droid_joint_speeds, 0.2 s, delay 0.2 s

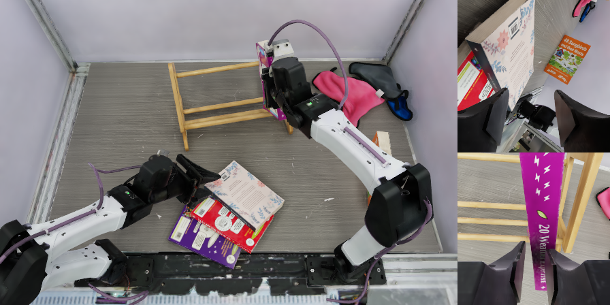R joints 28 90 78 -18 16 5, 425 -123 236, 86 16 -49, 21 -97 6, 23. L joints -41 63 25 4 8 -91, 207 48 116, 52 -64 -56, 45 -36 82, 56. Camera -173 -11 966, 49 1 -87, -1 -100 -2

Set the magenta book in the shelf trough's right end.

[0.00, 0.00, 0.05, -0.01, 0.05, 0.01, 1.00, -0.03, 0.00, 0.01, -0.03, -0.04, 0.00, 0.37]
